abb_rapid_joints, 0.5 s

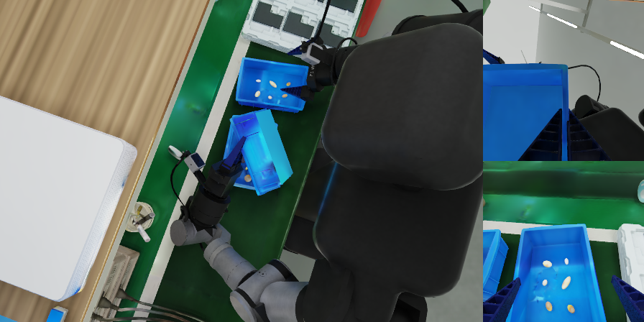R joints 55 -32 7 -141 -17 18 -86, 216 -264 124, 81 13 -57, 15 -99 -2, 103. L joints -26 18 -30 -50 146 95 115, 259 -23 233, -10 -89 44, 21 41 88, 7. Camera 204 133 1077, 5 -13 -99, -94 -34 0
T_ROB_R: MoveAbsJ [55.4,-31.7,6.6,-141.1,-16.7,18.1,-85.6], vmax, fine, tool0;
T_ROB_R: g_MoveTo 103.4;
T_ROB_L: MoveAbsJ [-26.3,18.4,-29.9,-50.5,146.0,95.0,115.2], vmax, fine, tool0;
T_ROB_L: g_MoveTo 7.4;

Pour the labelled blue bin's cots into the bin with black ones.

T_ROB_L: MoveAbsJ [-27.5,17.6,-30.1,-47.8,145.1,97.3,120.3], vmax, fine, tool0;
T_ROB_L: g_MoveTo 0.0;
